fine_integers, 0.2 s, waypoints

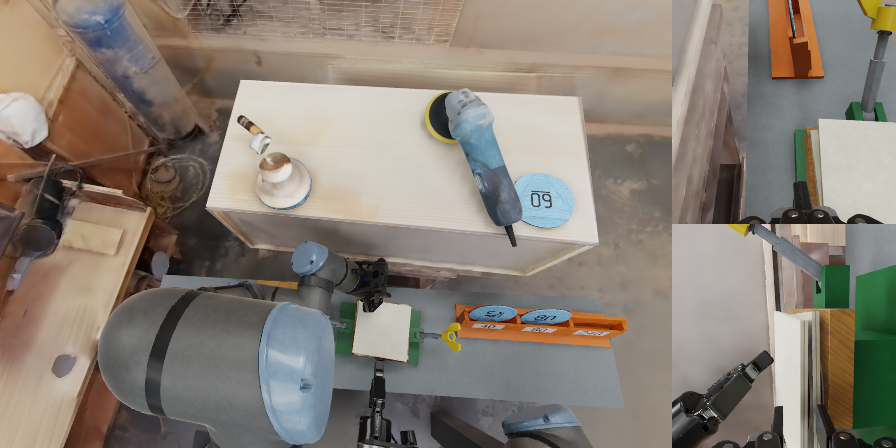R 233 6 807, 98 -7 -17, -17 2 -98, 26. L 413 -8 816, -9 -61 -79, -100 7 6, 0. Camera 252 84 1770, 35 5 -94, 6 -100 -3
23258,646,80669,-12952,13949,-11623,2575,41276,-788,81605,17678,-18579,5456,0

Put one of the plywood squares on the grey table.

23693,542,80678,-12955,13927,-11629,2563,40711,-747,81197,17660,-18609,5457,0
